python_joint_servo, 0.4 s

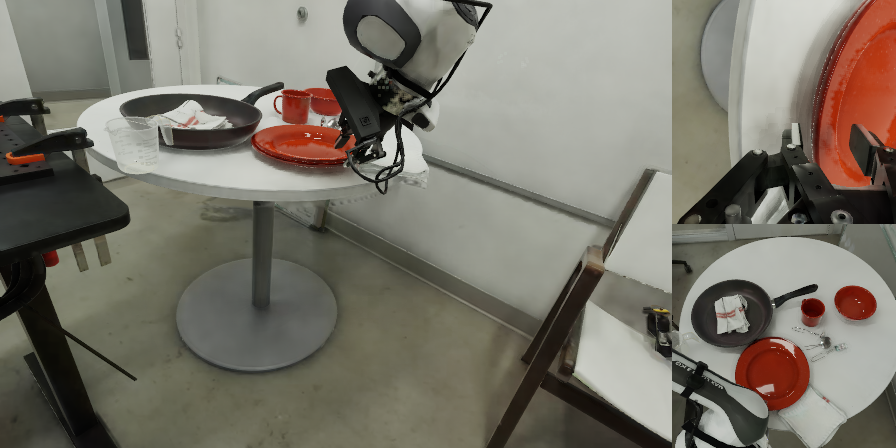R joints -40 65 2 -66 32 111 -41, 604 -327 53, 12 56 -82, 20 80 57, 41. Camera 26 -760 307, 69 51 -51, 65 -75 13
arm.servo_j([-0.693, 1.133, 0.036, -1.144, 0.550, 1.936, -0.719])
arm.gripper.move(0.041)

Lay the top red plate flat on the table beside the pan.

arm.servo_j([-0.686, 1.128, 0.048, -1.196, 0.575, 2.009, -0.729])
arm.gripper.move(0.040)
